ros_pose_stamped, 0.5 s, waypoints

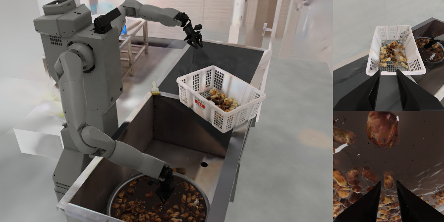R 559 -328 -259, -1 0 -100, 26 97 0, 36. L 511 447 313, 66 -43 -61, -55 -84 -1, 39. Camera 968 -1457 1149, -28 78 -56, 94 34 0
right_pose: {position: {x: 0.5593, y: -0.3276, z: -0.2592}, orientation: {x: -0.129, y: -0.992, z: 0.000, w: 0.003}}
right_gripper: {position: 0.0359}
left_pose: {position: {x: 0.5111, y: 0.4474, z: 0.3134}, orientation: {x: 0.859, y: -0.259, z: 0.424, w: 0.123}}
left_gripper: {position: 0.0391}

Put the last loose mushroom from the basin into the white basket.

right_pose: {position: {x: 0.5596, y: -0.3278, z: -0.2776}, orientation: {x: -0.132, y: -0.991, z: 0.001, w: 0.001}}
right_gripper: {position: 0.0366}
left_pose: {position: {x: 0.5112, y: 0.4473, z: 0.3133}, orientation: {x: 0.859, y: -0.258, z: 0.424, w: 0.123}}
left_gripper: {position: 0.0401}
